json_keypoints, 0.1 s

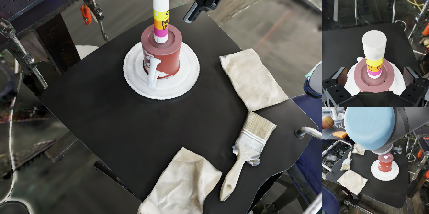R 440 133 181, -13 -70 -70, -98 17 1, 85. Camera 691 -188 541, -30 34 -89, 75 66 0
{"arm": {"points": [455.0, 217.2, 264.9, 491.1, 124.0, 180.3, 388.0, 142.0, 181.2]}}

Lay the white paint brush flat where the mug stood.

{"arm": {"points": [455.9, 219.9, 267.8, 492.8, 126.8, 183.4, 389.8, 144.8, 183.4]}}
